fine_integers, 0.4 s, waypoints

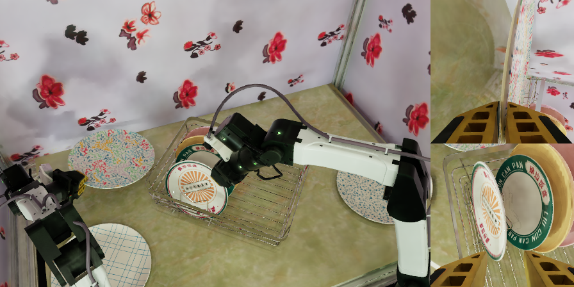R 372 29 204, 53 25 -81, 53 -84 8, 33. L 568 369 81, 55 -72 -43, 25 -35 90, 4. Camera -196 262 964, 64 -24 -73, -35 -94 0
37219,2942,20378,-27836,-8390,-9258,3262,56808,36868,8150,19373,6418,4253,399

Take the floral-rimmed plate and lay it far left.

37024,2696,20276,-27931,-8328,-9112,3200,56440,36707,8039,19241,6464,3944,0
